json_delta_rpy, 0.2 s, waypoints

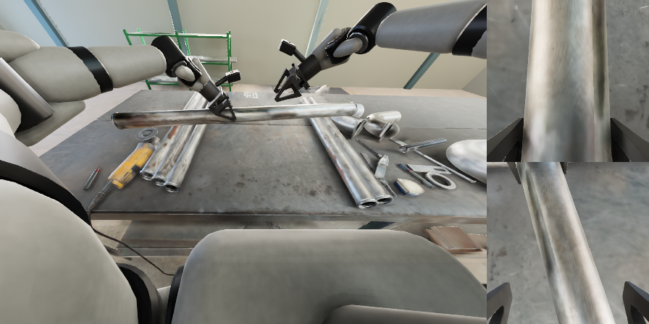R 568 -68 289, 10 69 -72, 99 -13 2, 75. L 556 94 216, 7 -64 -76, -98 -17 5, 57. Base. Camera 64 59 462, 70 -2 -72, 0 -100 2

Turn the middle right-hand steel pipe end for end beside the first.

{"right": {"position": {"x": 14.1, "y": -23.0, "z": 0.5}, "rotation": {"roll": -0.2, "pitch": 1.3, "yaw": -8.6}, "grip": 0.85}, "left": {"position": {"x": 17.0, "y": 31.5, "z": -4.6}, "rotation": {"roll": 0.5, "pitch": 0.7, "yaw": 9.5}, "grip": 0.17}}
